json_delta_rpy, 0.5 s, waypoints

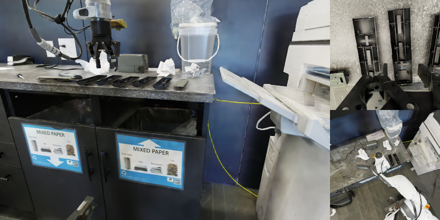R 725 127 65, 2 -1 -100, -7 -100 1, 58. Camera 26 -262 149, 92 19 -33, 20 -98 1

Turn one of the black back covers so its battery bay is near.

{"arm": {"position": {"x": 23.6, "y": -2.3, "z": -6.7}, "rotation": {"roll": 0.8, "pitch": 1.1, "yaw": 7.1}}}
